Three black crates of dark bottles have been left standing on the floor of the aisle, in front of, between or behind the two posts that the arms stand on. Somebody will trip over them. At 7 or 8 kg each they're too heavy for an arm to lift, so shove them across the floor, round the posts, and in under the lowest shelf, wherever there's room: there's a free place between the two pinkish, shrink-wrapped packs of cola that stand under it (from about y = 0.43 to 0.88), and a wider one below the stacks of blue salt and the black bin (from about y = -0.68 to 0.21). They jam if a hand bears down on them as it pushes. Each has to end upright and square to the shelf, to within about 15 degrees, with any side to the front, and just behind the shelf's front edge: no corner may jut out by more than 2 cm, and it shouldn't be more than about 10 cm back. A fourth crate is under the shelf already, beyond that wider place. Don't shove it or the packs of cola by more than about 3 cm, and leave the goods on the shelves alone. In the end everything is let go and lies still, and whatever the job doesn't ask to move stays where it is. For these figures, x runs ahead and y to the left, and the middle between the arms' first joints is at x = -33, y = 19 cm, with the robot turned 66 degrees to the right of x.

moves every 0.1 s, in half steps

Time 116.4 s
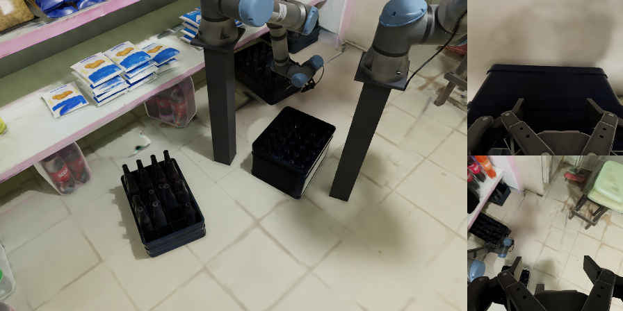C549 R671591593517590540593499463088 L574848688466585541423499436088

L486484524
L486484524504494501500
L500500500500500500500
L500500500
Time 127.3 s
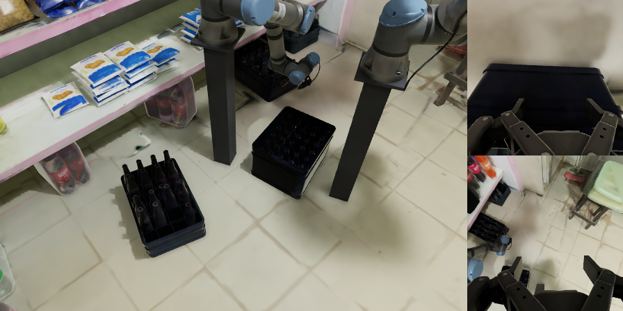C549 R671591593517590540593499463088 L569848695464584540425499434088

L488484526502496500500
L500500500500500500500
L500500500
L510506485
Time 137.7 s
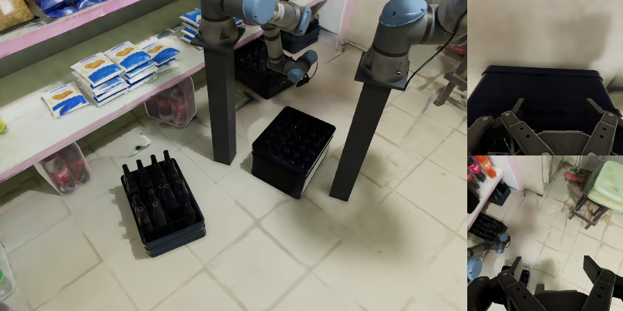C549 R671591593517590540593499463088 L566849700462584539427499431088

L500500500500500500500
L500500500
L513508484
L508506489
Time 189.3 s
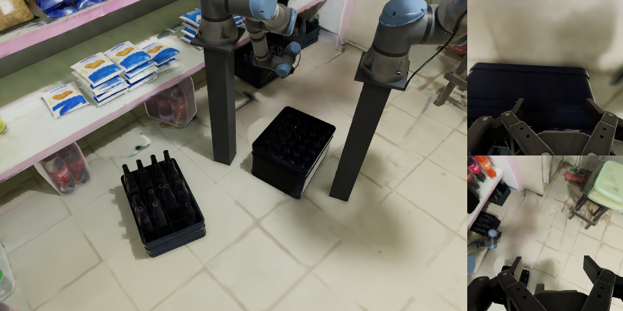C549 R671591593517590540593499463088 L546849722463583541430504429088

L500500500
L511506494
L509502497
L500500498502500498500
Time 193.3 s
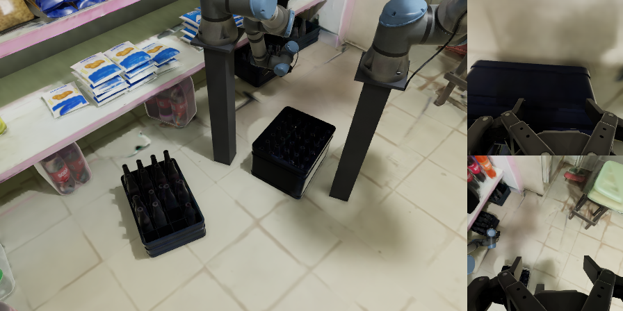C549 R671591593517590540593499463088 L543848726463583543430506429088

L487486516
L483484520
L480482523
L482482526
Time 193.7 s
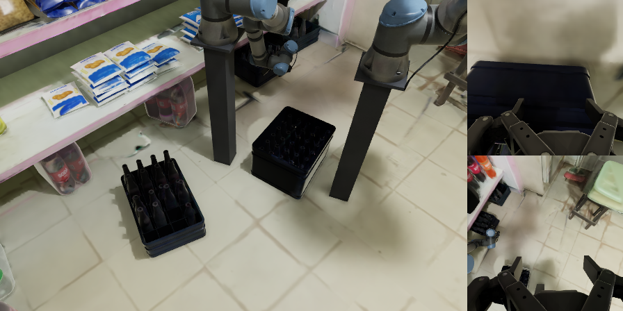C549 R671591593517590540593499463088 L543848726464583542430505429088

L500500500500500500500
L500500500
L517512482
L518514478
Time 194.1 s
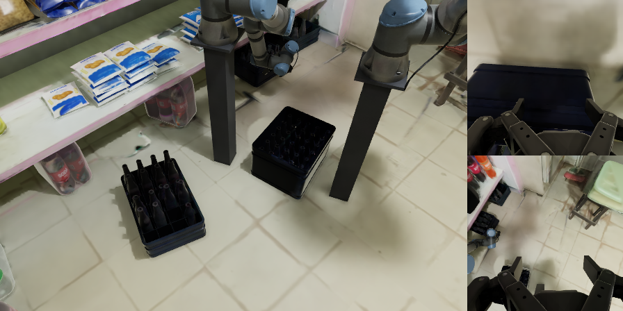C549 R671591593517590540593499463088 L544849725464583542430505429088

L512510488
L502500500502498500500
L491494509504498501500
L486490512
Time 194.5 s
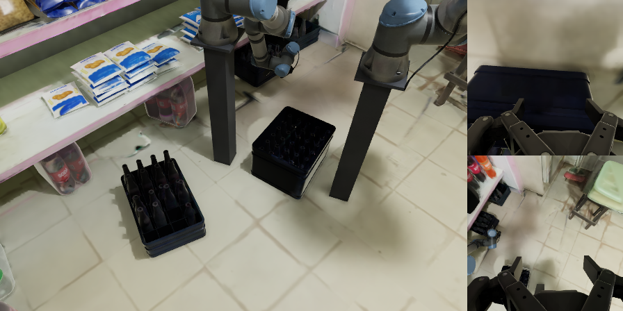C549 R671591593517590540593499463088 L544849725463583543430506429088

L486490512
L488488514
L489488517
L487488516
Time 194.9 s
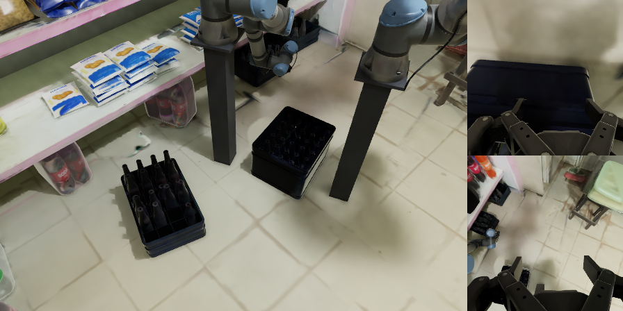C549 R671591593517590540593499463088 L542848726463582543430506429088

L489488517
L490488513
L487486516
L485484520504496501500
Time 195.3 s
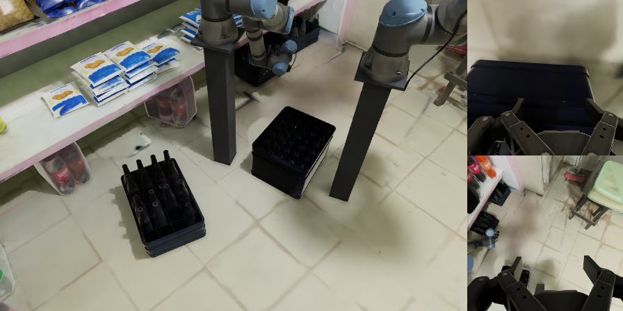C549 R671591593517590540593499463088 L542848726464583543429506429088

L482484522
L480482523
L500500500500500500500
L500500500
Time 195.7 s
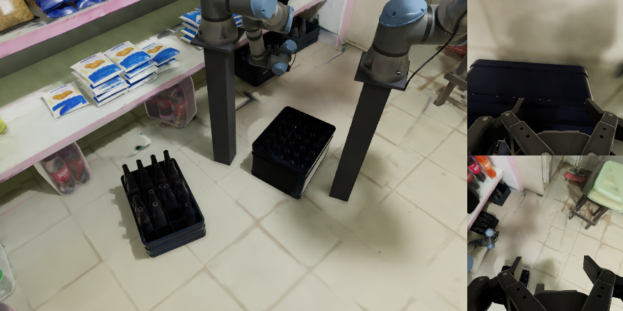C549 R671591593517590540593499463088 L541847726464583542430506429088

L516508488
L515504496
L514510500
L518512513502500500500
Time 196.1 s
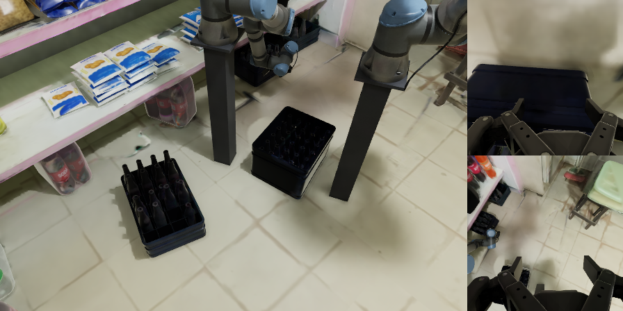C549 R671591593517590540593499463088 L544849726464583543430506429088

L520512513
L506504511
L493496509
L486490512
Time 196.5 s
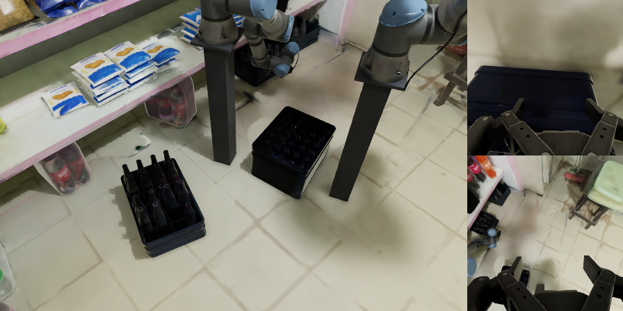C549 R671591593517590540593499463088 L544850727463583543430506429088

L487486516
L488486514
L488488514
L487488516
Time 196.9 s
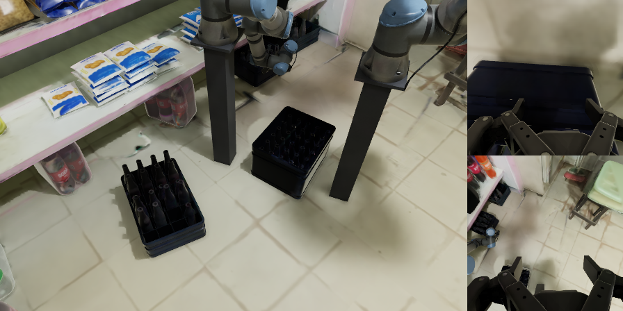C549 R671591593517590540593499463088 L543849728464583543430506429088

L487486518
L487486518
L500500500500500500500
L500500500
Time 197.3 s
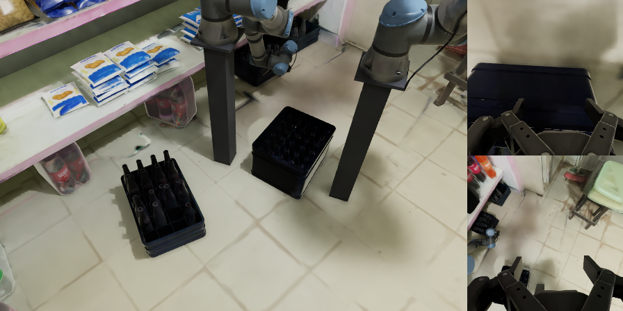C549 R671591593517590540593499463088 L542849727464583542429505430088

L508500499
L508500501
L507504495
hold
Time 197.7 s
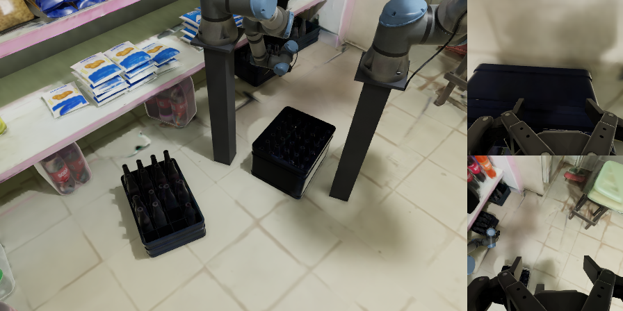C549 R671591593517590540593499463088 L543849727464583542429505429088

L495496503504498499500
L491494509507498497500
L486492512506498499500
L486490514
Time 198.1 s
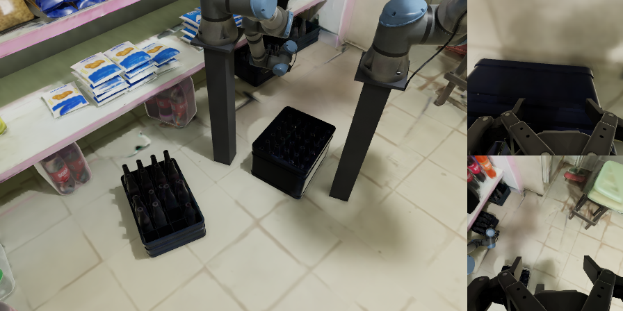C549 R671591593517590540593499463088 L542848728464582544430508429088

L486490512
L481488515
L479484519
L476482523
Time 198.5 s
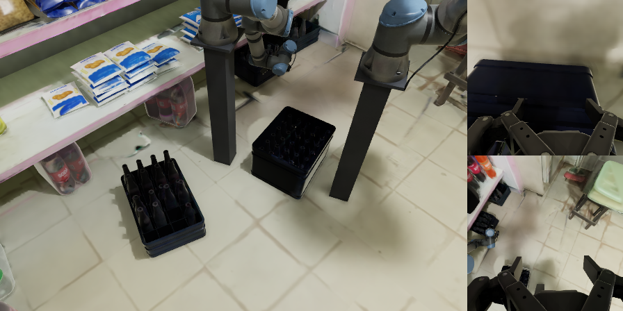C549 R671591593517590540593499463088 L542848728464582544429507429088

L500500500500500500500
L500500500
L514506490
L511506494
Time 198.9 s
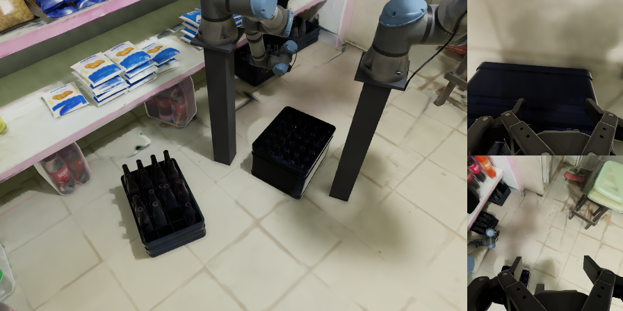C549 R671591593517590540593499463088 L543848728464582544429507430088

hold
hold
hold
hold
L495496503500500498500
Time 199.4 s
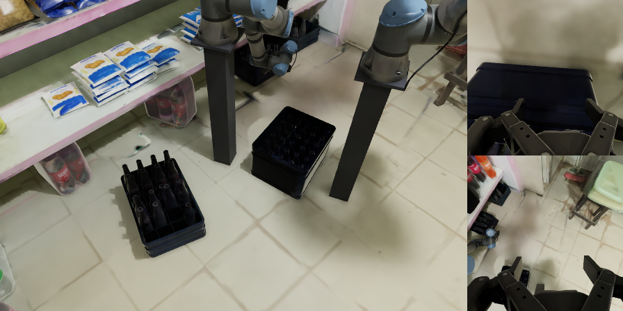C549 R671591593517590540593499463088 L543848728464582544429507430088

L491492507501500494500
L488490512
L487486516
L487488516
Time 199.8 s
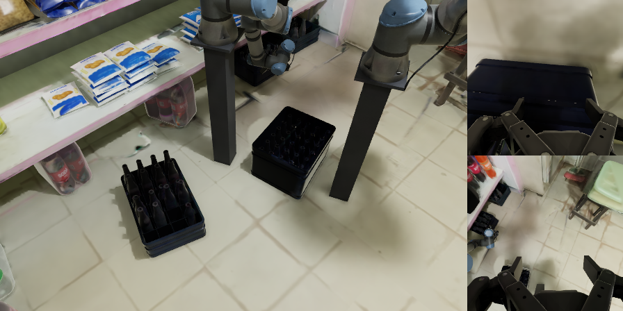C549 R671591593517590540593499463088 L541847728467583544430509430088

L487486516
L485484520
L500500500500500500500
L500500500
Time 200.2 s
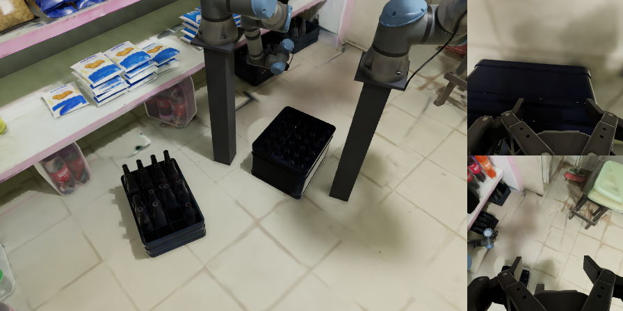C549 R671591593517590540593499463088 L540847728467584544429509430088

L505502495
L507504491
L504498501502498498500
L497494506504498499500
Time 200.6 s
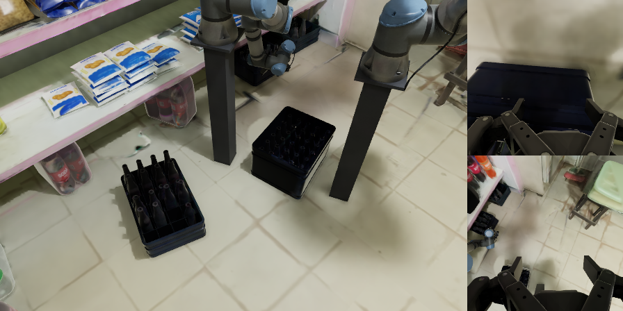C549 R671591593517590540593499463088 L541848727467584544429509430088

L488492510
L487488516
L487488516
L487486516
